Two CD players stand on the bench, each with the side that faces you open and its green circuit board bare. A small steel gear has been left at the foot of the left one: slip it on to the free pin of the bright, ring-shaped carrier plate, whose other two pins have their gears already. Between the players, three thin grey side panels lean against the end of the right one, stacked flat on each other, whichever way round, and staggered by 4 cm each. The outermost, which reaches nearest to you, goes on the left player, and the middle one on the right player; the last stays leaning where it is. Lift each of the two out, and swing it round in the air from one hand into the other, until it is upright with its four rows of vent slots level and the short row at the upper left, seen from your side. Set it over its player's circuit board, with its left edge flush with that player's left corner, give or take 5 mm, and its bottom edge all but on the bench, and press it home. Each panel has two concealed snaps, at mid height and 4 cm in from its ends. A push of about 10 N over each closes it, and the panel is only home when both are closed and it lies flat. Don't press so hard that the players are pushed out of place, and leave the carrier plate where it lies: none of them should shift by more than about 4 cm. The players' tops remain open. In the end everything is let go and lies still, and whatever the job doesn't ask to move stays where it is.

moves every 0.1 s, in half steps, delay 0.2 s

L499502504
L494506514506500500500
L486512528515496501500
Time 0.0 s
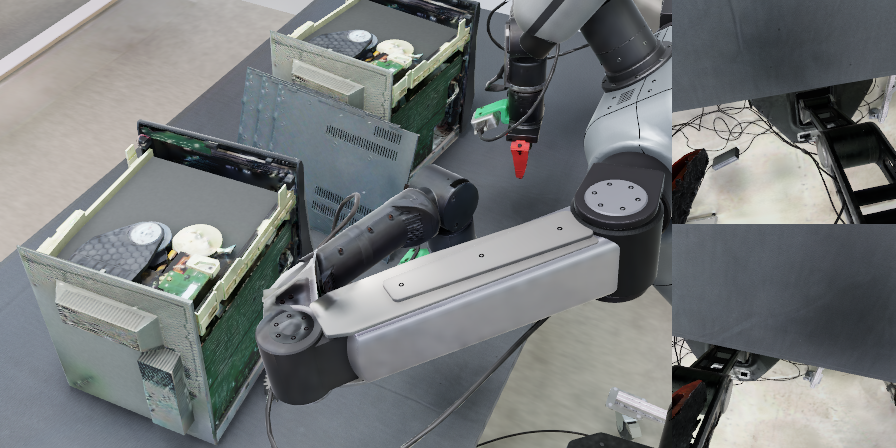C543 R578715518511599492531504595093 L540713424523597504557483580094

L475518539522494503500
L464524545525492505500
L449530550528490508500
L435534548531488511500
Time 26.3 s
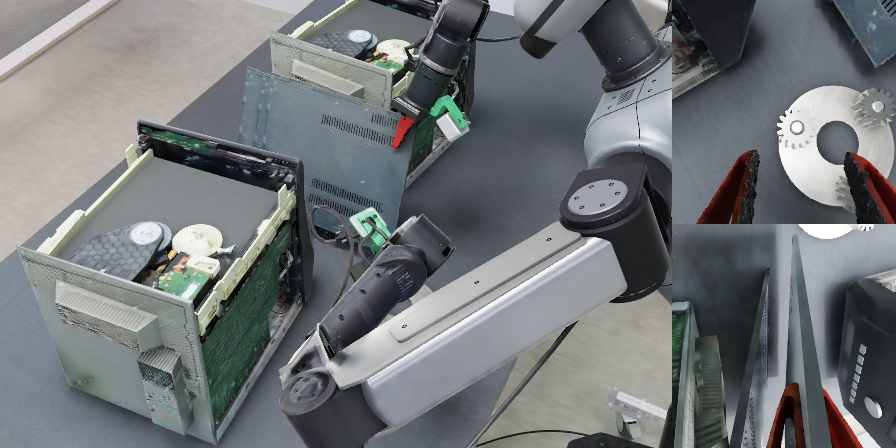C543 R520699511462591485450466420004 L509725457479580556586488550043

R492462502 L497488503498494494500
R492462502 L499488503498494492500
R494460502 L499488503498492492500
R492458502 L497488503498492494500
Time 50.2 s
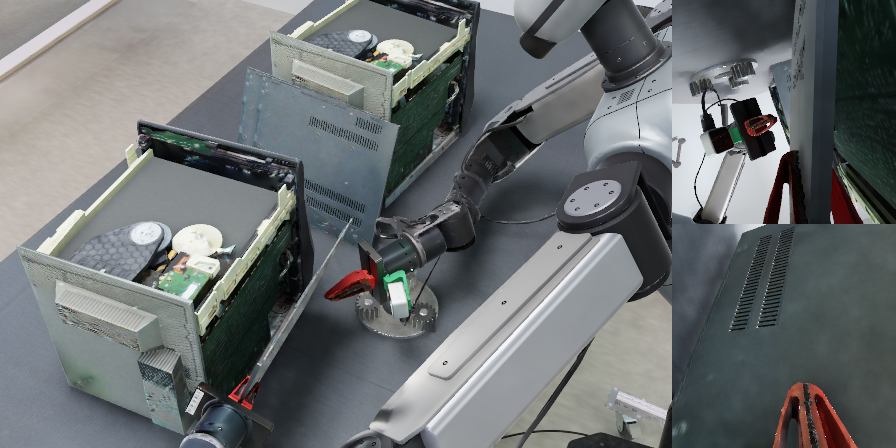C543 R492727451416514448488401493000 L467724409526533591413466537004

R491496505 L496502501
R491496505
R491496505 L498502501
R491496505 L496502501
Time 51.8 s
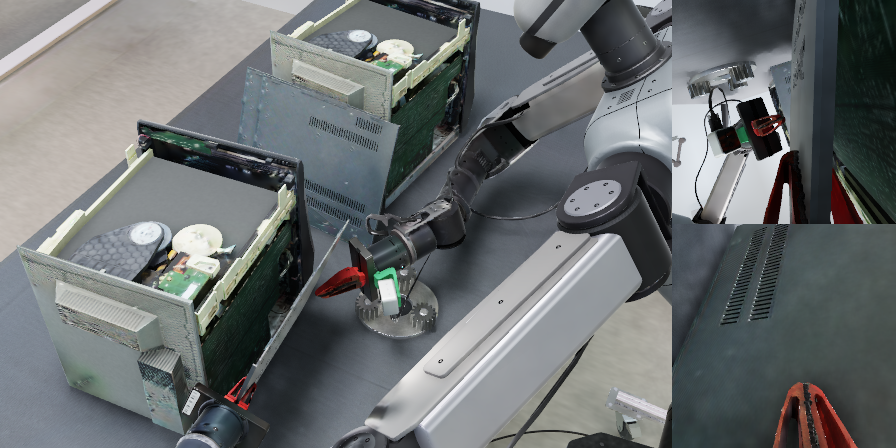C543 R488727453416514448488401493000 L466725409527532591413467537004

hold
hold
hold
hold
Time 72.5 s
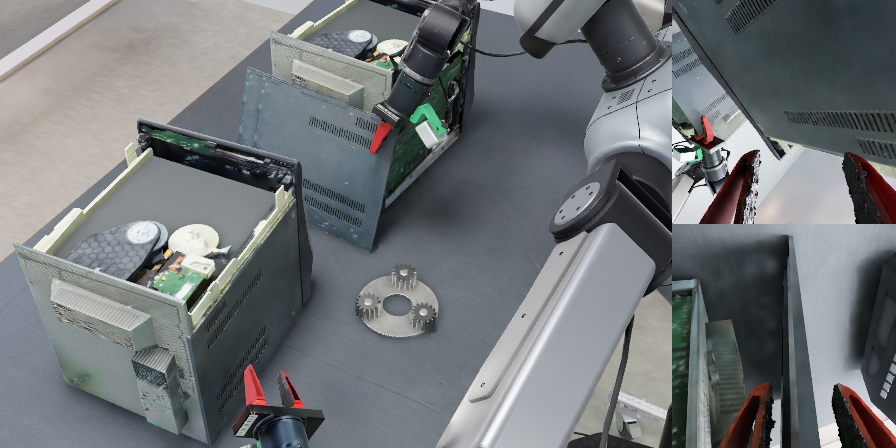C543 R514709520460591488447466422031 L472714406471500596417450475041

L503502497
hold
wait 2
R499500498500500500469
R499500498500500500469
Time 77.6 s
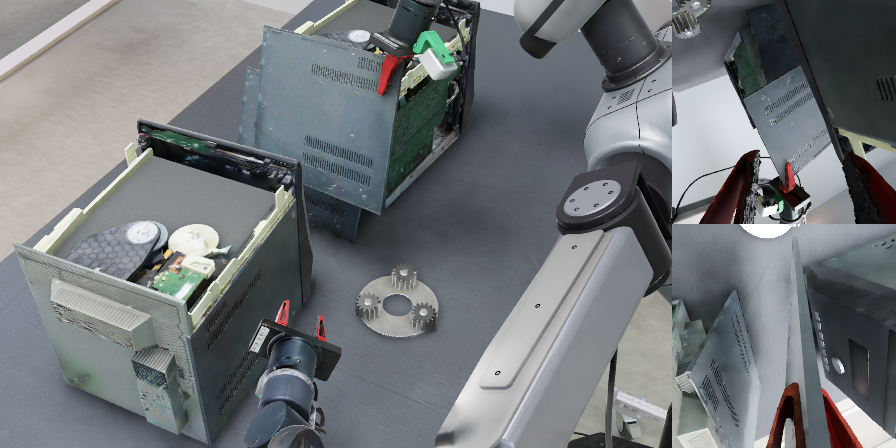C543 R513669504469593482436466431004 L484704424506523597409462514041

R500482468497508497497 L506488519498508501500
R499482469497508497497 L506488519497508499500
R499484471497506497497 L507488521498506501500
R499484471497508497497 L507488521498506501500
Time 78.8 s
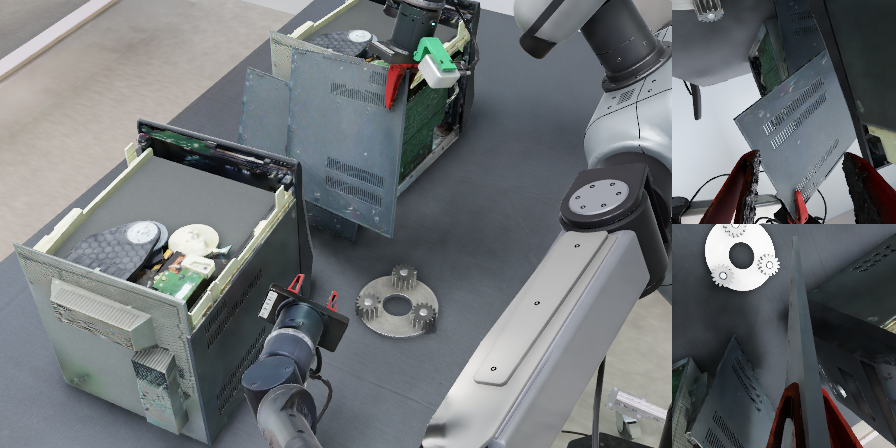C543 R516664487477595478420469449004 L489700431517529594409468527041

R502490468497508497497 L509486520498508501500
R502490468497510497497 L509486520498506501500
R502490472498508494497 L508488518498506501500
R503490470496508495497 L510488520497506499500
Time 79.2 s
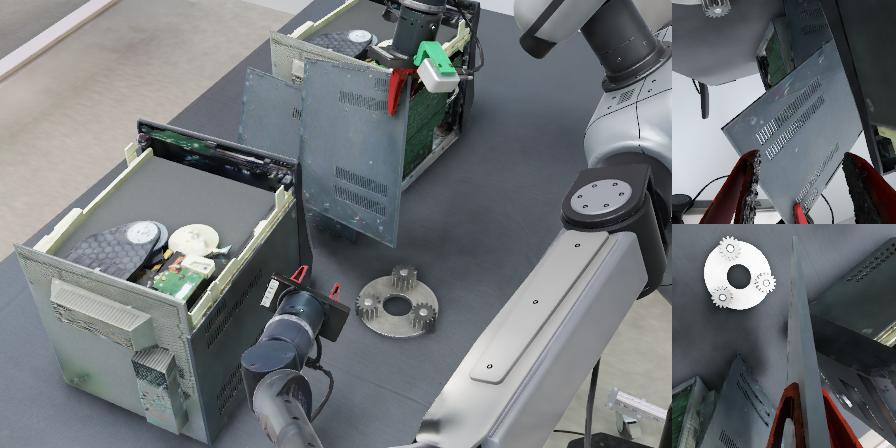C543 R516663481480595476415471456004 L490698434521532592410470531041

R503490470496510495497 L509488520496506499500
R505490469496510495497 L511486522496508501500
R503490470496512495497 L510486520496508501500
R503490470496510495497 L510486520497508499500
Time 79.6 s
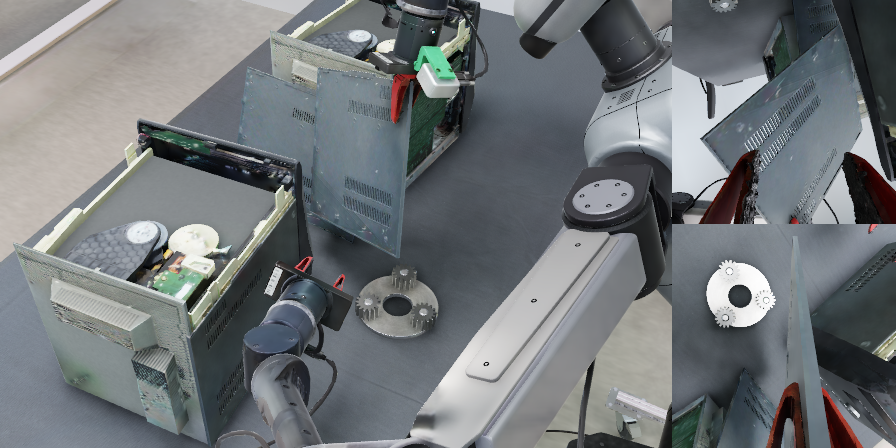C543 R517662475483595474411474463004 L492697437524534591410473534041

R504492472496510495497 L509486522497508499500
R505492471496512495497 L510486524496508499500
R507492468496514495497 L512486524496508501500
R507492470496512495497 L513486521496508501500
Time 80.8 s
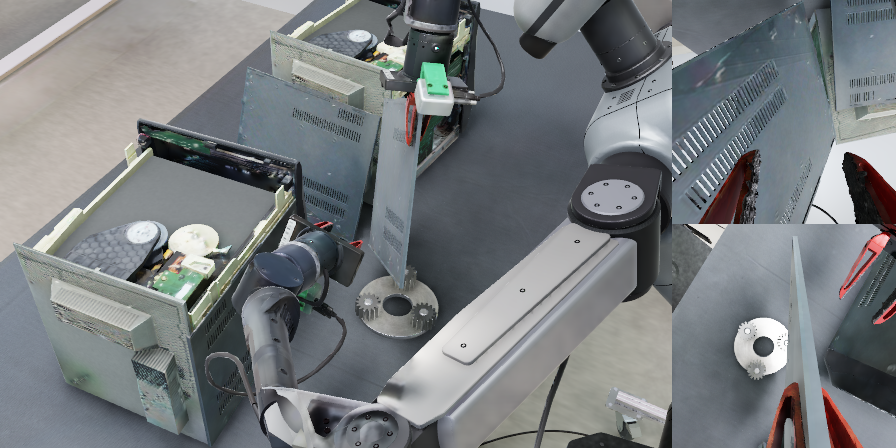C543 R522661460488594469401487498004 L499691448538544581414483549041

R519508513501518491497 L517484528494508502500
R517510520503518491497 L517484528494508500500
R513512527503520491497 L517484526492510501500
R513512534503520491497 L515484529492510501500
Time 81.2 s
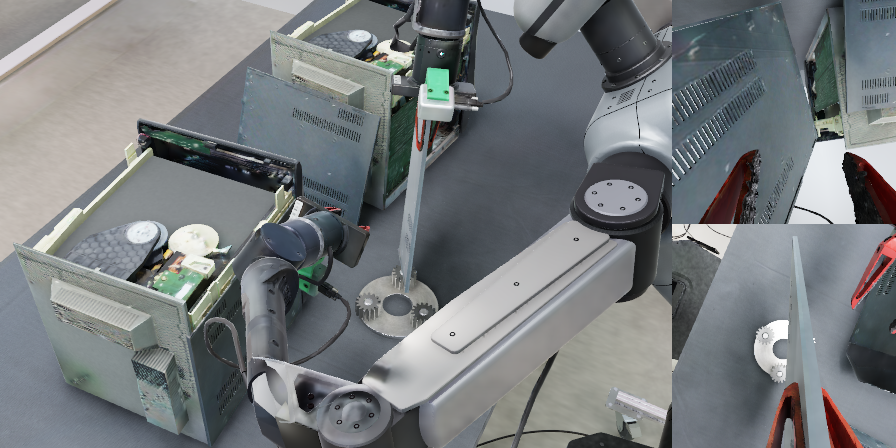C543 R525663460491595470401494511004 L502688452541548577416487553041

R512512532501518491497 L513484527492508502500
R510512532502516493497 L512486525494506502500
R508512533505516494497 L512488524494506502500
R507514536504516492497 L514490523492506501500
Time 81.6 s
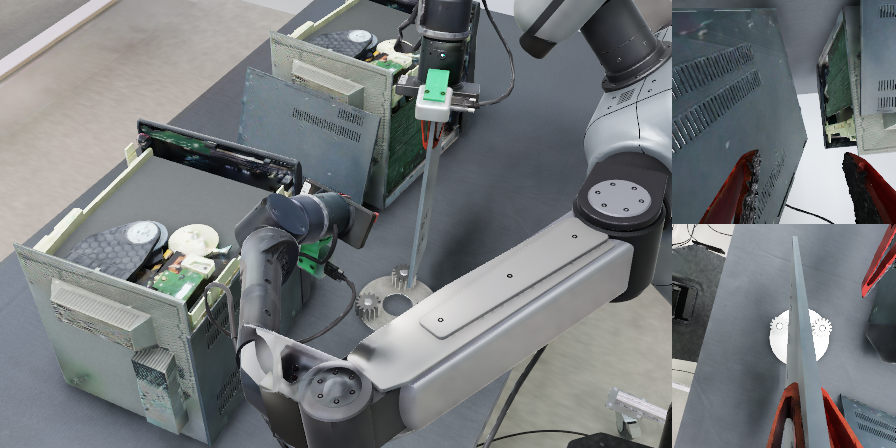C543 R528665464493596472403500523004 L505686456545552572419492557041

R509514535504516492497 L514488523492508501500
R509512535504516492497 L512488524494508502500
R507512536505516494497 L510488524494506502500
R505512536503516495497 L510490524494504500500
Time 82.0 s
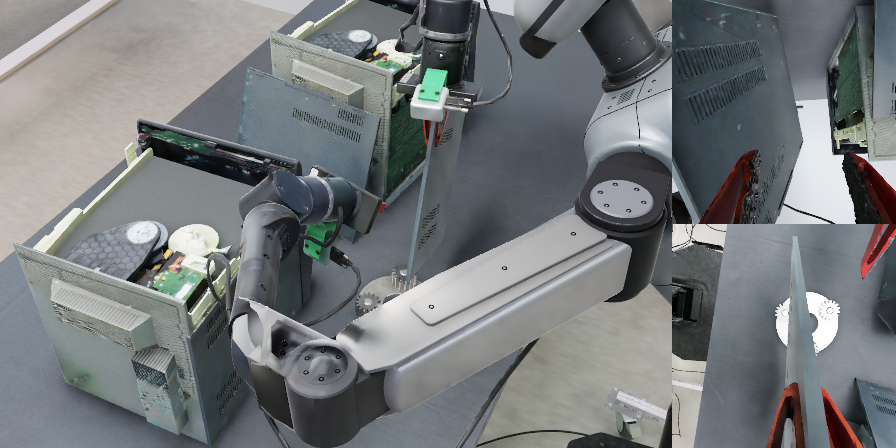C543 R530668469495597475406504534004 L508685460549556567421496561041

R507514536503516495497 L510490524494506500500
R508514537504516492497 L510492524492506501500
R507512536504514492497 L510490524494504502500
R505512534505516494497 L512490525494506502500
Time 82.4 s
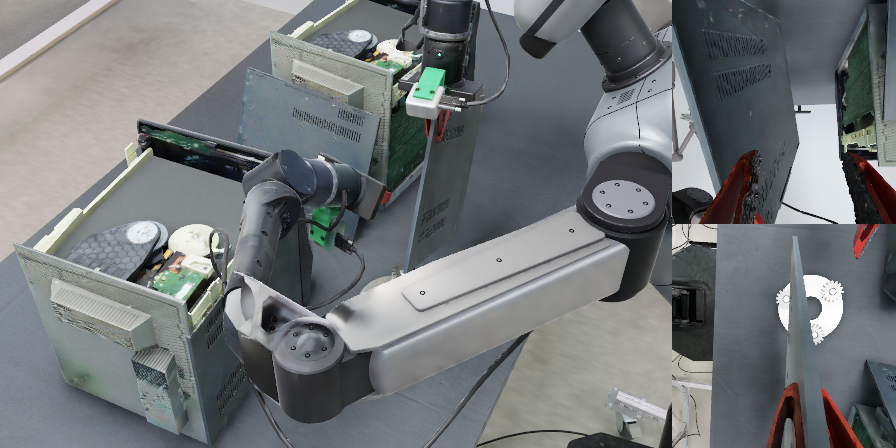C543 R531670474496597477410506543004 L510683463551558563423500563041

R505512534503516495497 L515492527492506501500
R503514537503516495497 L515492529492506501500
R504514539504518492497 L515492529494506502500
R505512536505516494497 L513494527494504502500
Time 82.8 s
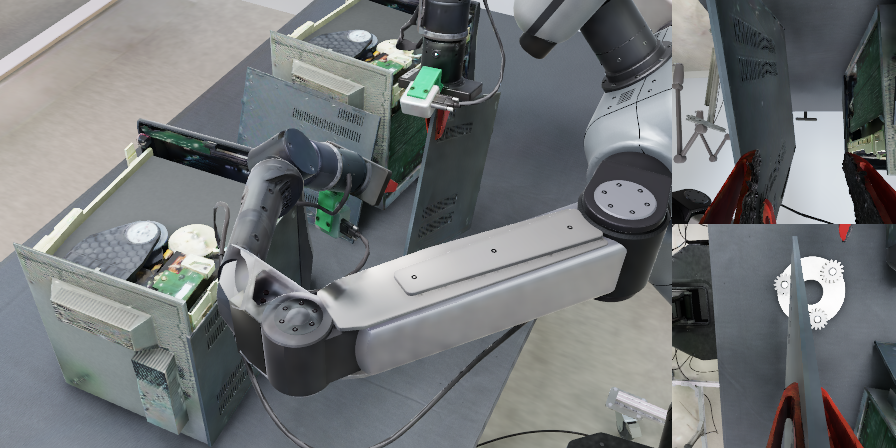C543 R532672478497598479414508551004 L512682467553561559424503565041

R504510532503516495497 L515494527492504501500
R502510533503516495497 L515496529492506501500
R500510534503516495497 L515496529494506502500
R498506528503514495497 L517500528494504502500
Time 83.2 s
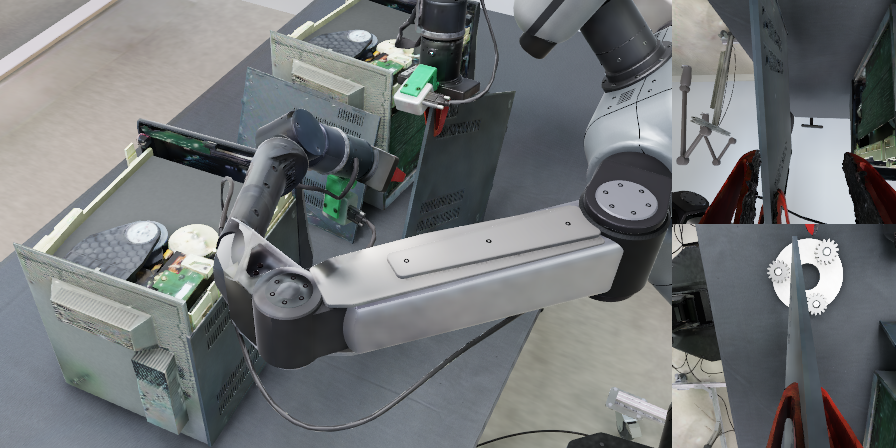C543 R532675484498598481421510561004 L516682472555564554426508567041

R495502523503512497497 L517502526496504501500
R493498517503510497497 L516502524496504501500
R492498515501510497497 L515502522
R495498512501508497497 L509502516
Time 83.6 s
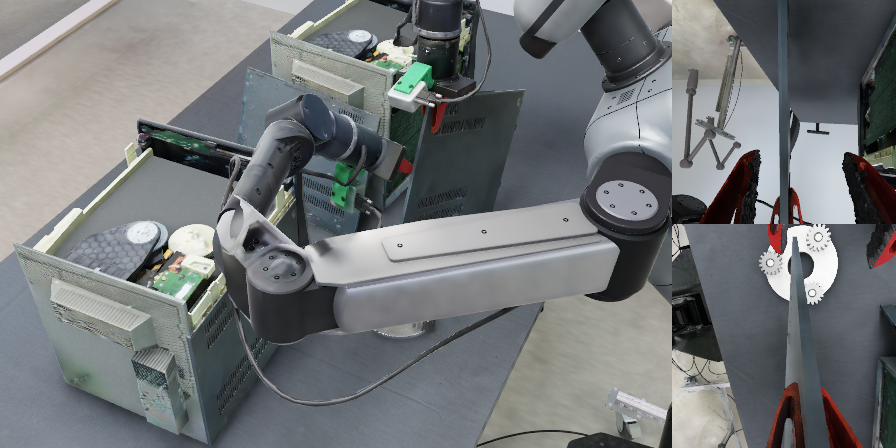C543 R532676488499598483426511567004 L519682476557566550428510569041

R496494508 L506504511
R492490502 L506506511
R493488498 L508506512
R493486498 L509508510
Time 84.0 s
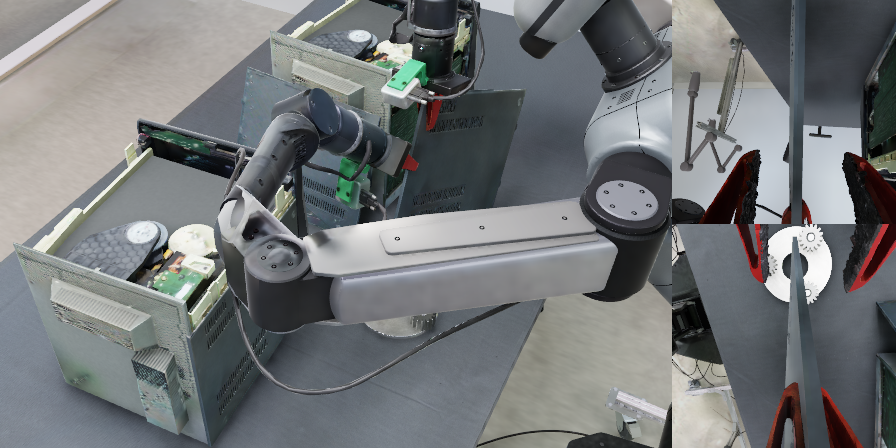C543 R530676489499598482429512569004 L520683478557567549428511569041

R494486495 L509508510
R495488497 L509508508
R497488497 L511506507
R497488499 L509506508
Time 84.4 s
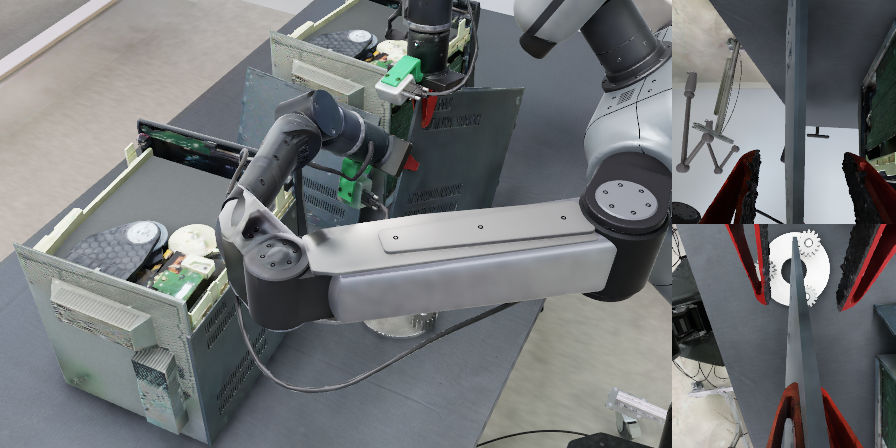C543 R528674488499598482430512570004 L521684480556567549428510568041

R497490499 L509504508
R497490499 L508504506
R500492500 L506504505
R500492500 L506504505
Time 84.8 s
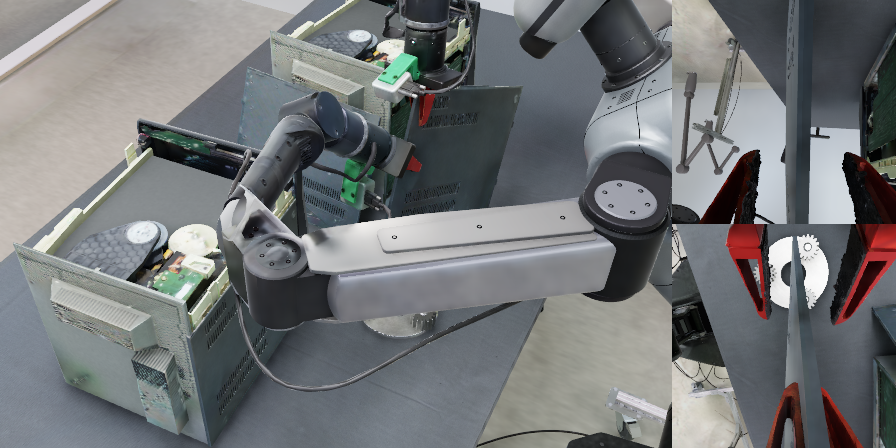C543 R527672487499598482430512570004 L522685481556567549428510569041

R500492500 L506502506
R498492501 L506502506
R500492500 L506502506
R500494500 L506504505
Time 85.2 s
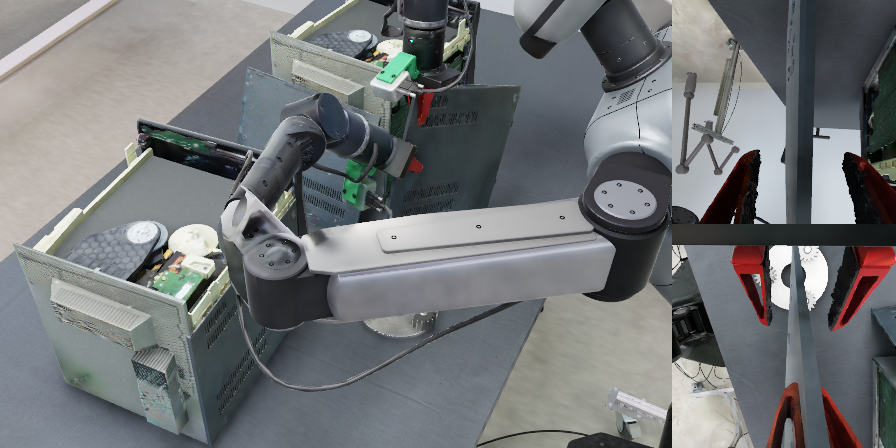C543 R526672486499598482430512570004 L523686481556567549428510569041

R500494500 L506504505
R500492500 L506502505
R501492502 L506502506
R501492502 L506502506
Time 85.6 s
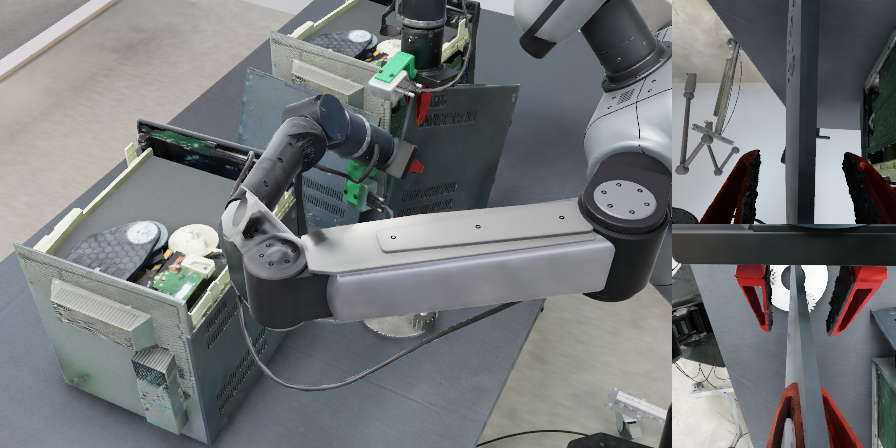C543 R526671486499598482430512570004 L523687481556567549428510569041

R498492501 L506502505
R500492500 L506502505
R500492500 L506504505
R501494502 L506502505
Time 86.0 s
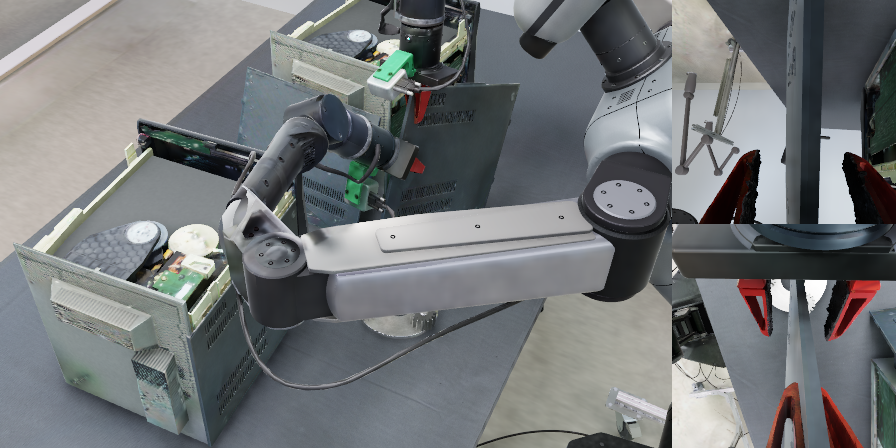C543 R525670486499598482430512570004 L524687482556567549428510569041

R501496502 L506500505
R503496503 L504500505
R503496503 L503500503
R503496503 L503500503
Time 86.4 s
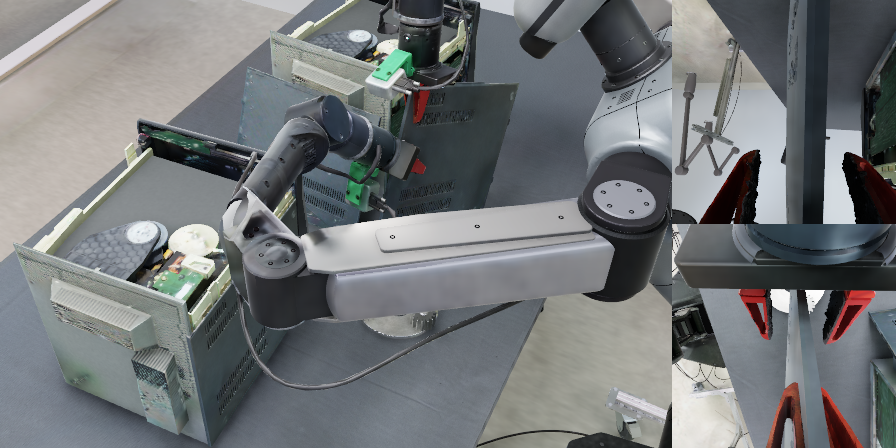C543 R525670485499598482430512570004 L524687482556567549428510569041

R503496503
hold
hold
hold
hold
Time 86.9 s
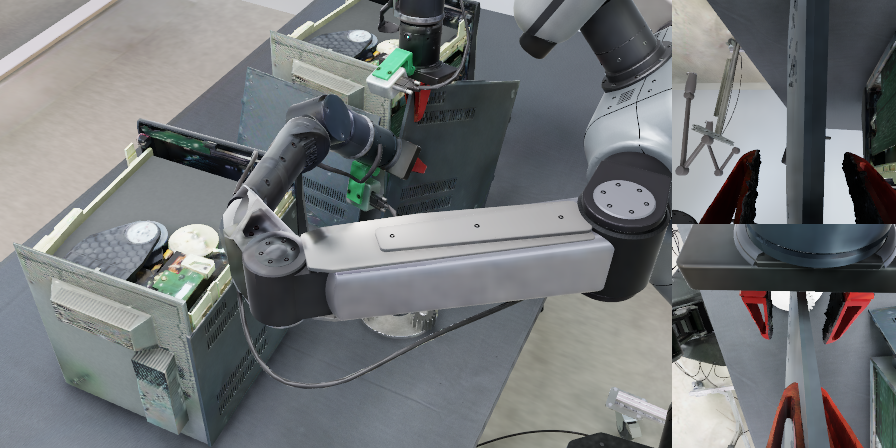C543 R525669485499599483430511570004 L524687482556567549428510569041

hold
L500500500497500499460
L500500500498500501460
L500500500500500500472
L497498499500500500492
hold
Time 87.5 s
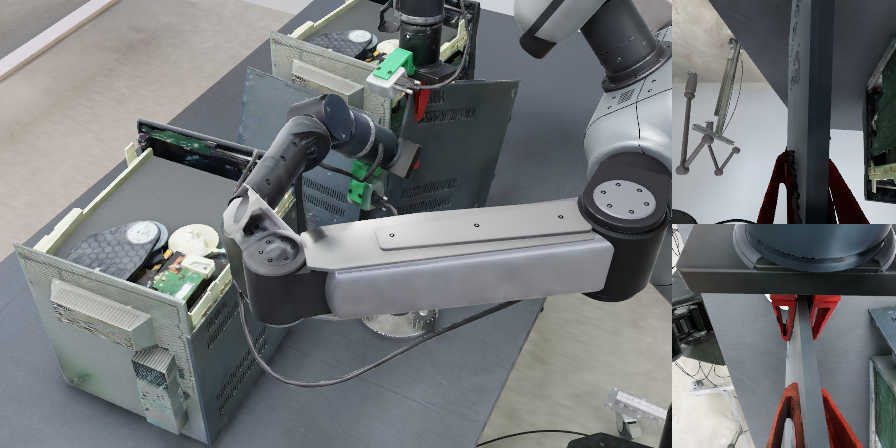C543 R525669486499599483429511570004 L525687482557567548428511569006

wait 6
R501496502500500500539 L500504500
R501492502500500500539 L500508500
R497482505501500502529 L500512500
R495474506501500502509 L502516499
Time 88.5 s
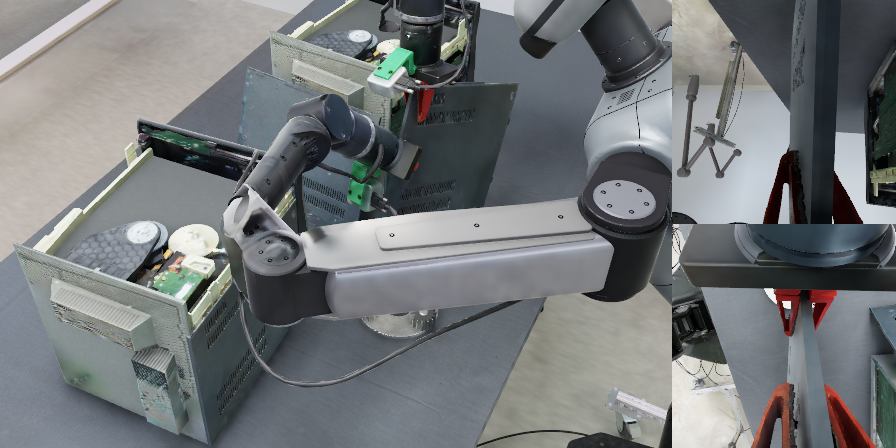C543 R526669485500599483430512570023 L525688482556568547429511569004

R496468508 L502518499
R497468509 L502518499
R497470509 L501518497
R495470510 L501518497
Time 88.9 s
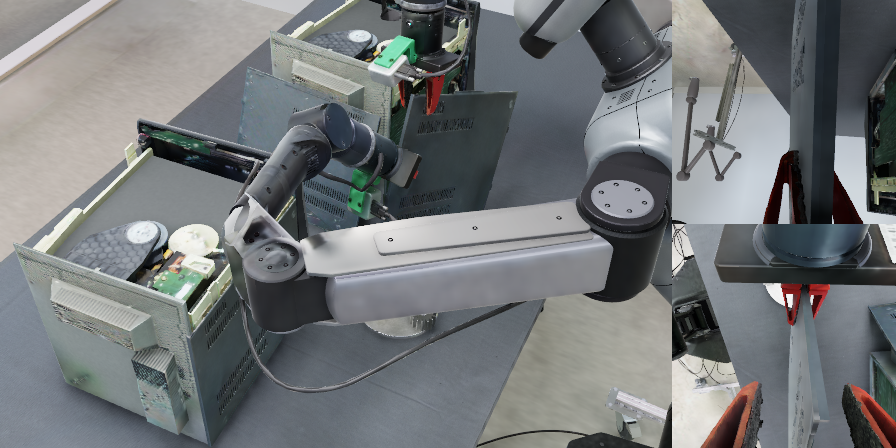C543 R526664486500599483430512570041 L525692481557568547429511569004

R495476510 L500514500
R502482518499498503500 L503510501505498496496
R510486526 L503508501506498494496
R512488532497500505500 L503508501506496494496
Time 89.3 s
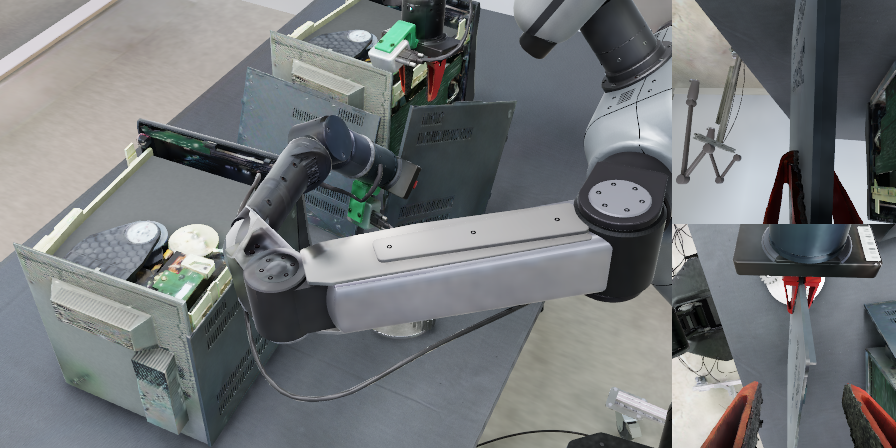C543 R526659486500599483429512570041 L525696481557568547429512569004

R514488531 L503508501506496494496
R511490528 L503506501507498496496
R510496526497498505500 L501504502505498496496
R515504527497498505500 L501502502505496496496
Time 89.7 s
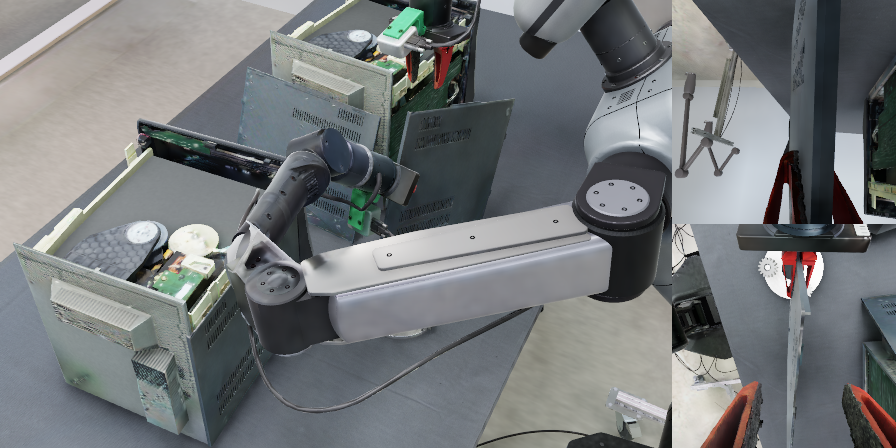C543 R528657491499598483429511569041 L525698481558564550428511569004

R516506531497498505500 L501500504505496496496
R515506533497500505500 L501502504505496496496
R514508531495500506500 L503502503505498496496
R514508531495498506500 L503502503506498498496
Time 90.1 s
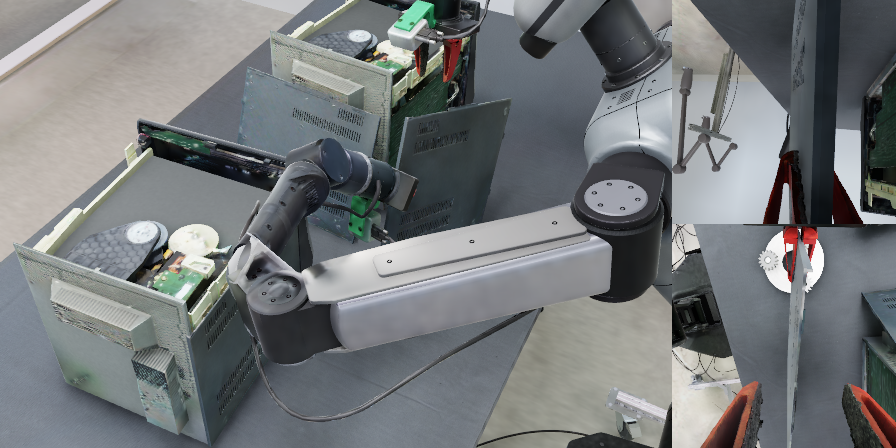C543 R532657495498598481428511568041 L525700481558562552427511568004

R515510533497498505500 L503502503505496496496
R513510529 L503500503505498496496
R515512527497500503500 L504500501505498496496
R515512527495498506500 L505500503505498496496
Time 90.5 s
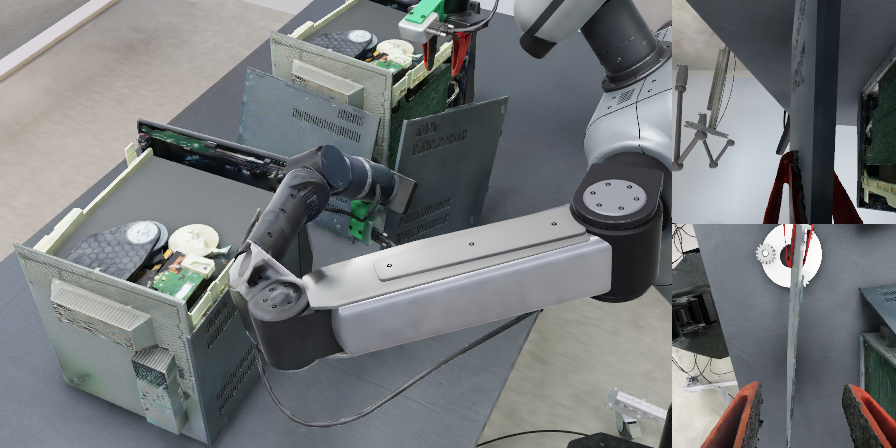C543 R535657499495598480427510568041 L524701481558561555426510567004

R515514529495498506500 L503500503505498496496
R514514531495500506500 L503500503506498498496
R516516531 L503500503506496498496
R516516531497500503500 L503500503506498498496
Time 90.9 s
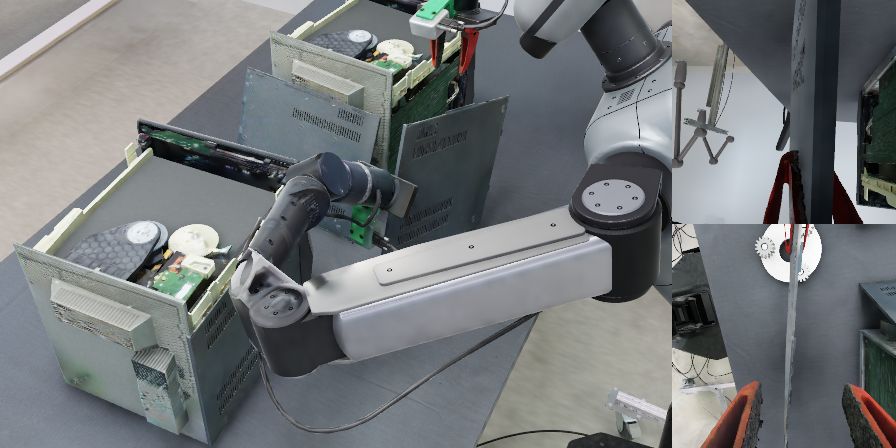C543 R539659503493597478426510566041 L525702481558559556426510567004

R515514529497498503500 L505500503505498496496
R515514527497498505500 L505498503503498497496
R515514527497500505500 L503498503503498497496
R515516527495500504500 L503500503505498496496
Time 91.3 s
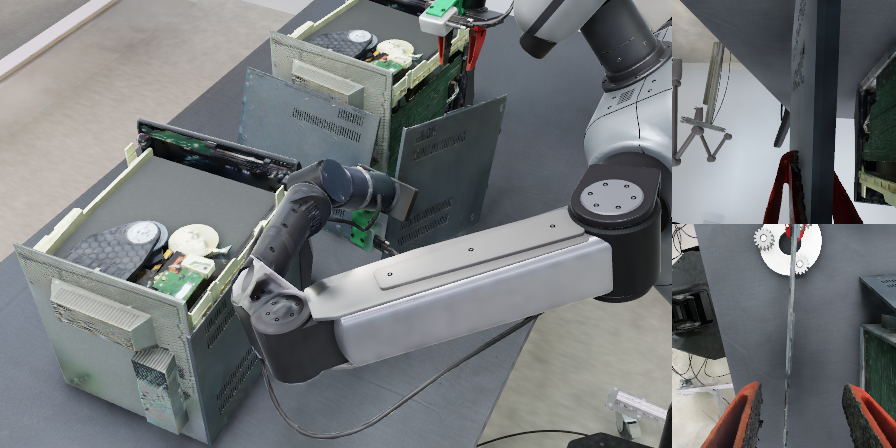C543 R542661508492597477425510566041 L525703482558557558425508566004

R515516527495500504500 L504500505505498496496
R515516529497500505500 L501500504505496496496
R517516528497500505500 L503500503505496496496
R517516528497500505500 L501500504
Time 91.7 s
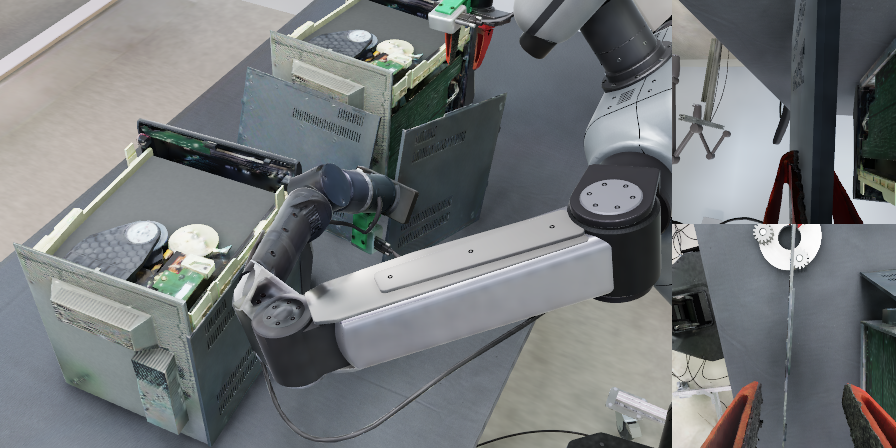C543 R545663512490596475425509565041 L525704482558556560425508565004

R517518528497500505500 L501500504
R515516527497500503500 L501498504506498498496
R516516524495500504500 L502498506506498498496
R517516526 L502500506
